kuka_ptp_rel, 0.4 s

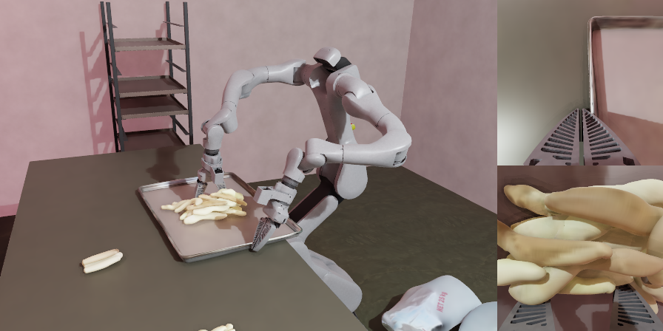R joints 19 -1 -115 -69 32 -60 59, 519 -19 17, 2 -16 -99, 100 8 1, 119. L joints 90 68 -11 -119 -107 51 49, 465 395 23, 50 6 -87, 10 -99 -1, 3. Camera 954 1695 827, -31 -89 -34, -94 33 0

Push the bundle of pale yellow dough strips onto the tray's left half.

R: PTP_REL {A1 -0.03, A2 3.54, A3 -0.75, A4 3.82, A5 1.33, A6 0.53, A7 0.34}
L: PTP_REL {A1 0.06, A2 -0.03, A3 -0.01, A4 0.00, A5 0.02, A6 0.01, A7 -0.12}
L: GRIP(4.1)
